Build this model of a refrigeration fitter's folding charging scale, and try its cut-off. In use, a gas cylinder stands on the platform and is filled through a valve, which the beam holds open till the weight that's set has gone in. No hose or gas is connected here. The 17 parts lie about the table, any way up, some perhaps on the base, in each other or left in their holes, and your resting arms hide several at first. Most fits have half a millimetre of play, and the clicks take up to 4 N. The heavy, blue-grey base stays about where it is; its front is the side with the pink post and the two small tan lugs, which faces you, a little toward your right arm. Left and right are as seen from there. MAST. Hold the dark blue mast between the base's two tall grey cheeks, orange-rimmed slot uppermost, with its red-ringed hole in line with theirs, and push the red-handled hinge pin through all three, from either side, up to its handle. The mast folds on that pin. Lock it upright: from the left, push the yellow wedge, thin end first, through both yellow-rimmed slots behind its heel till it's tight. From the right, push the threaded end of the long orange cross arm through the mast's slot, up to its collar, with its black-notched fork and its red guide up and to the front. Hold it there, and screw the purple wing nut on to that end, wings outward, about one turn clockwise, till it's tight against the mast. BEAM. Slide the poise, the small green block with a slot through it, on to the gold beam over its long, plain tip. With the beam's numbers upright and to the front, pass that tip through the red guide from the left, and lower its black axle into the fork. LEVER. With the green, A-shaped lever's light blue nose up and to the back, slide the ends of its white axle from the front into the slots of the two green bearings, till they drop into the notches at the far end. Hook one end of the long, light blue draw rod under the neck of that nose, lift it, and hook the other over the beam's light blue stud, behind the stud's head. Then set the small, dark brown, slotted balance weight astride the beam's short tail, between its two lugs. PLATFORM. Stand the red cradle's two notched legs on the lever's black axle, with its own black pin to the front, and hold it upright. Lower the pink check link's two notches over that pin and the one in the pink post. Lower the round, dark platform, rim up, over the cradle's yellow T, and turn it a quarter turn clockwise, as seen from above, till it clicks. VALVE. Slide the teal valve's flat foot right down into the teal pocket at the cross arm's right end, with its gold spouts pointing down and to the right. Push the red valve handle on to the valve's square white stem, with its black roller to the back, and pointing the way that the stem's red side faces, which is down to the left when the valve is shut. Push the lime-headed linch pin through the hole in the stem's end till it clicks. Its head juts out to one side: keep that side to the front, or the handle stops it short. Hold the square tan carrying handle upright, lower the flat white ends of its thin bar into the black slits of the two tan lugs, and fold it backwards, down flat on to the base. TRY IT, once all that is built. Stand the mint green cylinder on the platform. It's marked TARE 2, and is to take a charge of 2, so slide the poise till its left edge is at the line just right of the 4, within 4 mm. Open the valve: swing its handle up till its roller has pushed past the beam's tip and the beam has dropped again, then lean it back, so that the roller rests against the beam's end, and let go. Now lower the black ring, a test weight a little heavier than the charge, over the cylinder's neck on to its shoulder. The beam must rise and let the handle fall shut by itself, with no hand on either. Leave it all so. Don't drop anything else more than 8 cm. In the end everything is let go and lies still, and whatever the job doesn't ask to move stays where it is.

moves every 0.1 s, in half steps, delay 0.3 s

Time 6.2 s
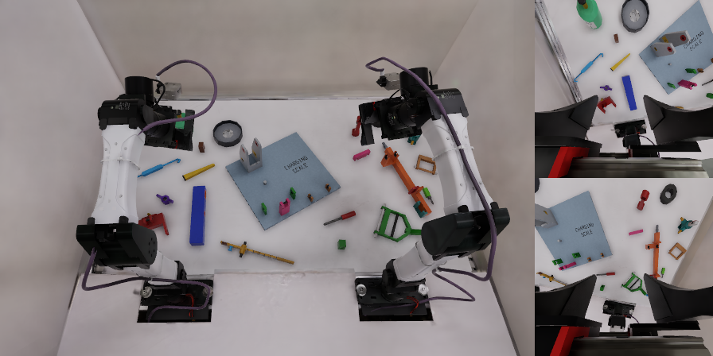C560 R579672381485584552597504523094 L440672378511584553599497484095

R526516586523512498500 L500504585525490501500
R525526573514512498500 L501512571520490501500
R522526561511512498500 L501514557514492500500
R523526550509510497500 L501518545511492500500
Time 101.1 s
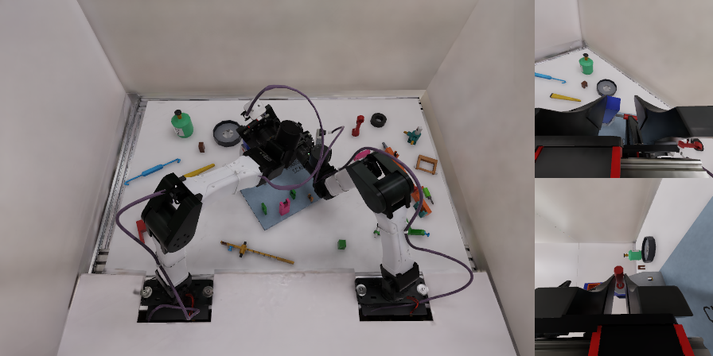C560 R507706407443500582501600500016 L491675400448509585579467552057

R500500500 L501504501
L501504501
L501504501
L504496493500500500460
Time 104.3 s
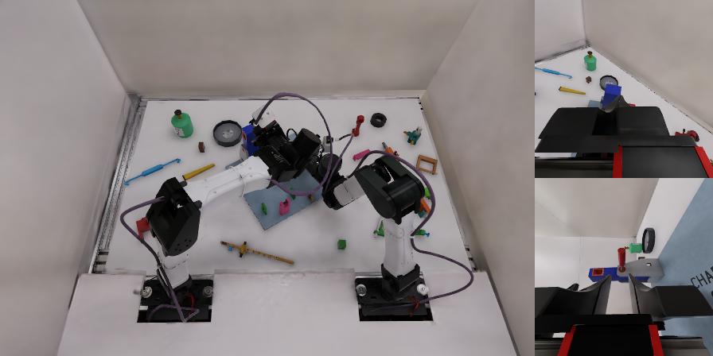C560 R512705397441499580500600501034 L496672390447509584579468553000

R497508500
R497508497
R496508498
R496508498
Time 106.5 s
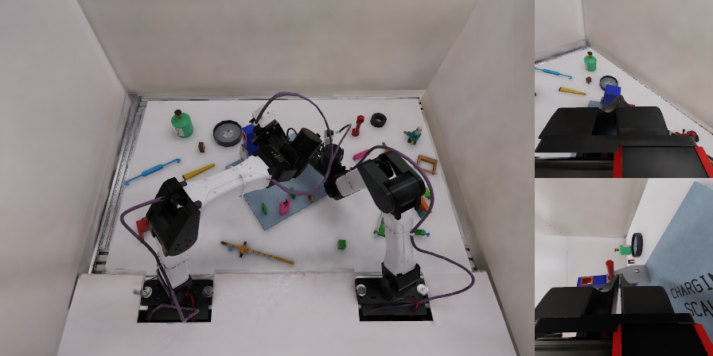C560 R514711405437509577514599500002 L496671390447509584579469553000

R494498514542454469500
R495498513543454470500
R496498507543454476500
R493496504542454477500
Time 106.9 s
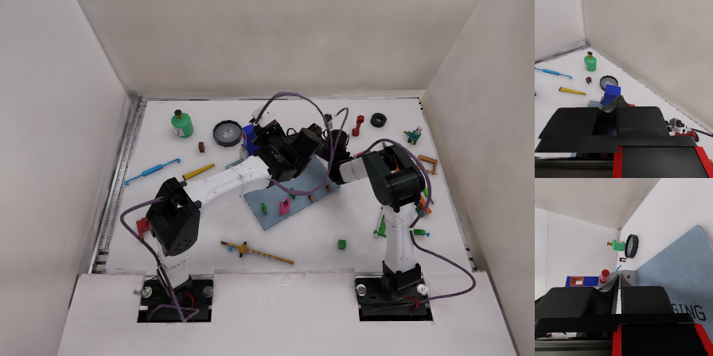C560 R516712411425509566527594518002 L496671390447509584579469553000

R494492500542454480500
R493490498542454483500
R496488496541454486500
R497492494540454487500
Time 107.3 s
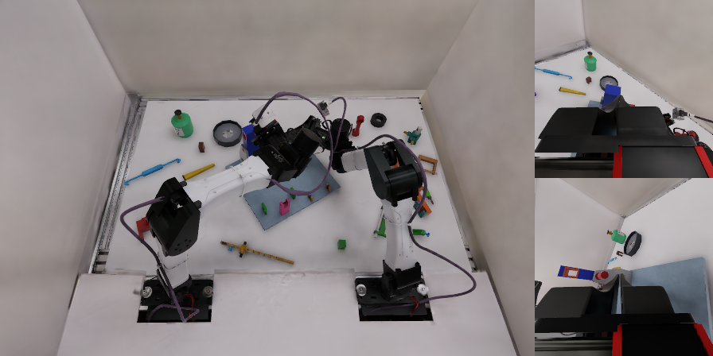C560 R515711414414506551530586541002 L496671390447509584579469553000

R502494490540454490500
R505494490540454490500
R506492489540456493500
R509490489538456494500
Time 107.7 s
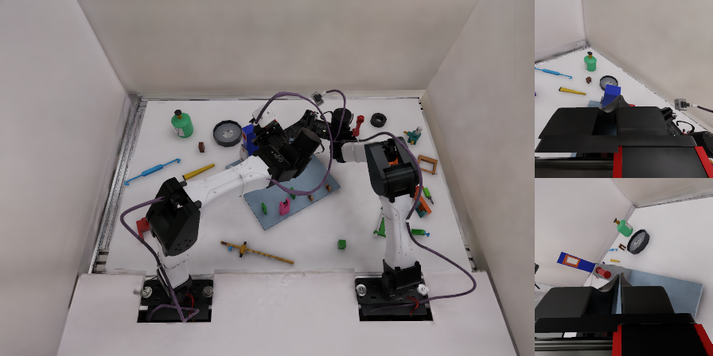C560 R514708415406502533523575562002 L496671390447509584579469553000

R507490487533460497500
R506492489526464498500
R506496492517472498500
R503498494513478499500
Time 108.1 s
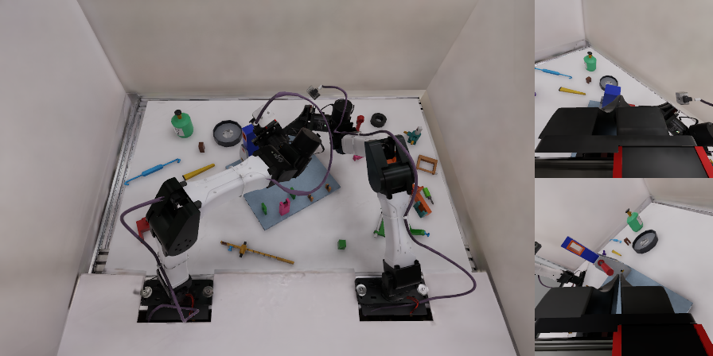C560 R514706415401500511508559580002 L496671390447509584579469553000

R499496493510486499500
R496492493510492499500
R492494491507496499500
R489494491
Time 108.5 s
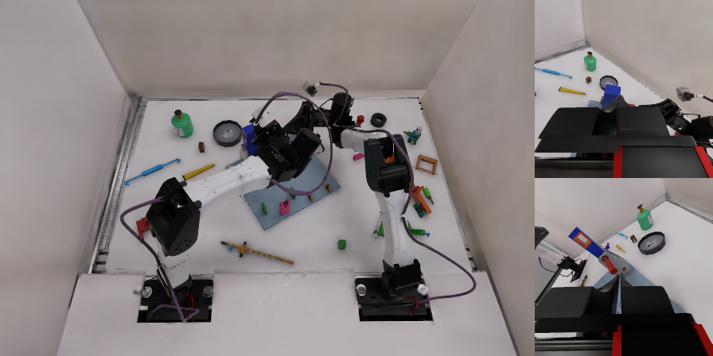C560 R514705414400499499498553585002 L496671390447509584579469553000

R492492494
R492492494
R492492494
R492492494
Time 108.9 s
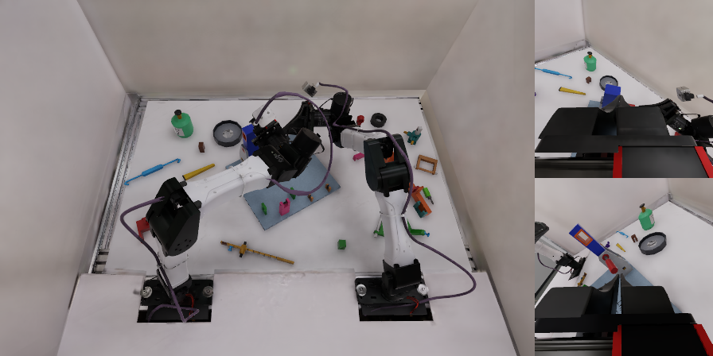C560 R514705413400499498498551586002 L496671390447509584579469553000

R493492493
R493492493
R495490494
R497488497
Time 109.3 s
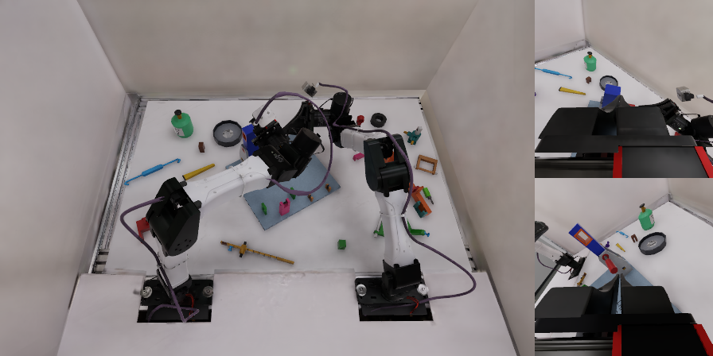C560 R514705413400499498498550586002 L496671390447509584579469553000

R500486500
R503484500
R503484500
R503484500
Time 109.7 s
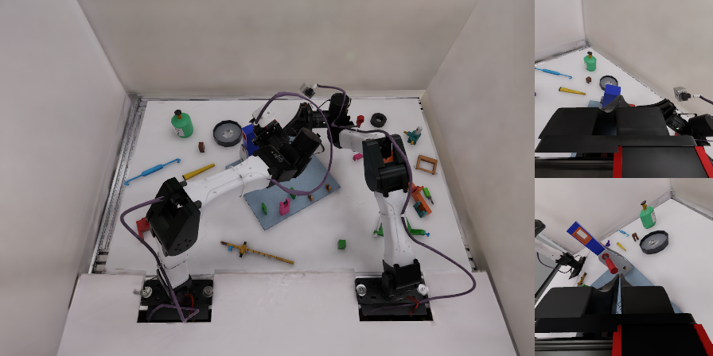C560 R513706412400500497497551586002 L496671390447509584579469553000

R501488501
R501496501
hold
R501504501
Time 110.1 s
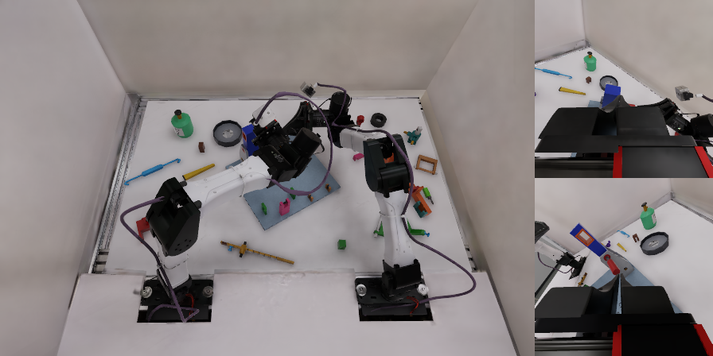C560 R513704412400500497497550587002 L496671390447509584579469553000

R501504501
R501504501
R501504501
R501504501
hold
R501504501
R501504501
R501504501
hold
R496504498
R492504497
R489506494
R486506491497500500500
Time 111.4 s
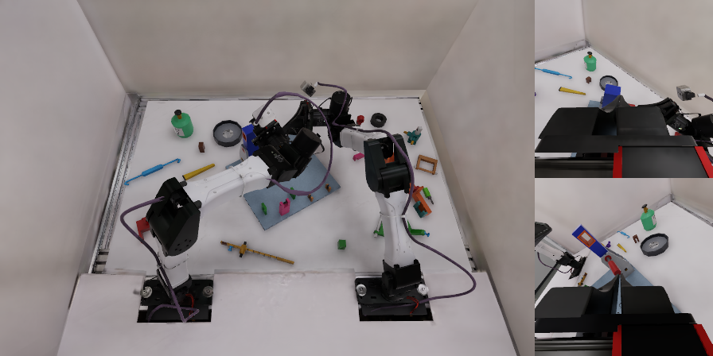C560 R513704412400499497497549587002 L496671390447509584579469553000

R483506488
R481502488496498501500
R479500487497496500500
R479498487
R481500485496496498500
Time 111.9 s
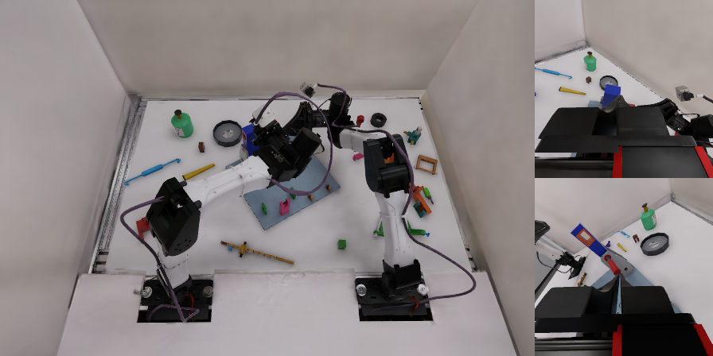C560 R512705411400499497497550587002 L496671390447509584579469553000

R479500484494496500500
R477500481494496500500
R472500479496496498500
R470500476496494498500
R468498478496494498500
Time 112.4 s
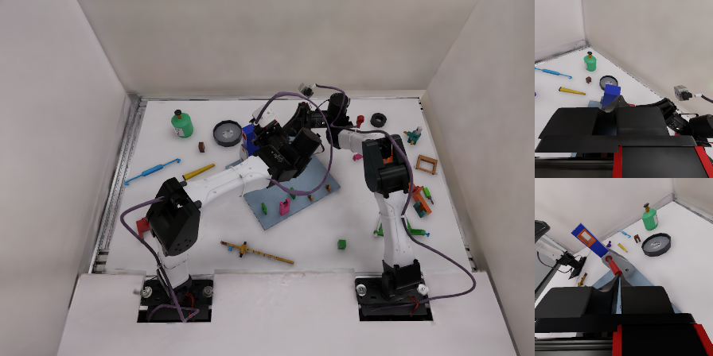C560 R511704411400499496496549587002 L496671390447509584579469553000

R470498476496496498500
R471498478
R471498478
R471492478
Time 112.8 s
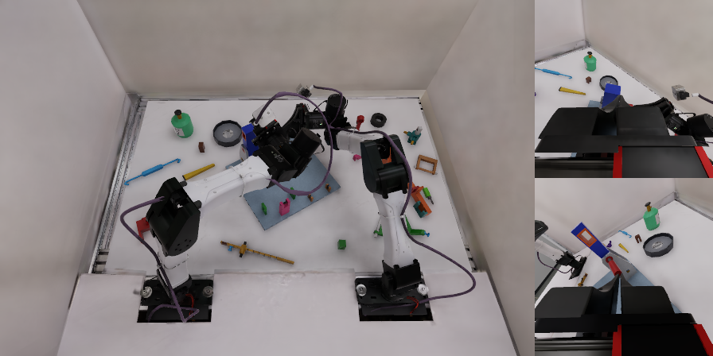C560 R509705410400499495496550587002 L496671390447509584579469553000

R472488479
R472486479
R472484479
R472482479
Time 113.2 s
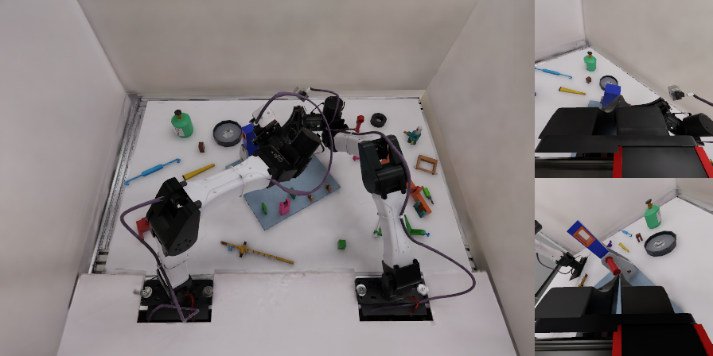C560 R508706408400500496496551586002 L496671390447509584579469553000

R477482481
R481480485
R483480485
R483480485
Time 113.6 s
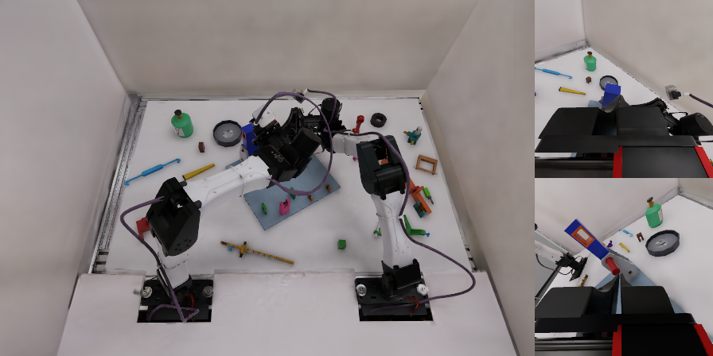C560 R506707407400500496496552585002 L496671390447509584579469553000

R483480485
R483482485
R485482487
R485482487504494502500
R485484487506494503500
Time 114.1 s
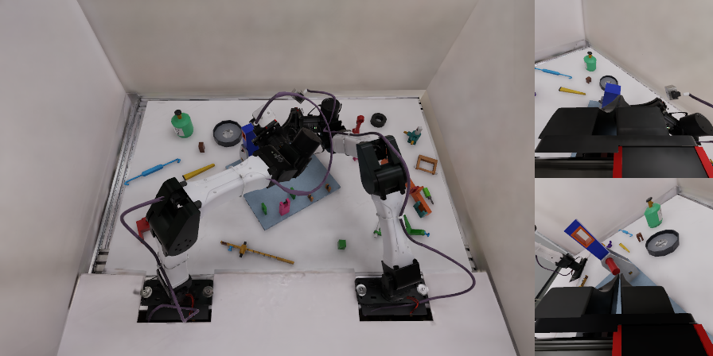C560 R506707407400500497498553585002 L496671390447509584579469553000

R496484496506496503500
R501482501506496503500
R504482504506498503500
R510482507506498503500
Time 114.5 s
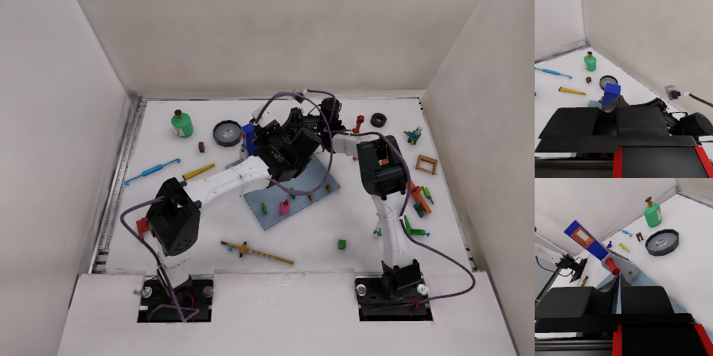C560 R506707407400501497498553585002 L496671390447509584579469553000

R514482512506498503500
R517484512506498503500
R521482516507500502500
R525482521508500503500
R528482523506502503500
R528482523506502503500
R528484523506502503500
R526486522506502503500
R528486521506502503500
R528488521506502503500
R528488521506502503500
R522490518
R521498516
